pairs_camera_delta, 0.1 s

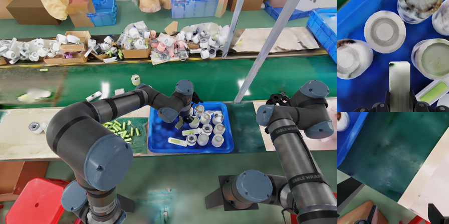R 509 80 875, 2 51 86, 84 -48 27, 71. L 79 50 1022, 3 51 86, 77 53 -34, 27. Camera 975, -2 -51 -86

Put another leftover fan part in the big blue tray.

R: position x=+0 y=+0 z=+0 grip=+1 | L: position x=+0 y=+9 z=+15 rotation rx=-0.2 ry=-0.1 rz=+0.0 grip=-17
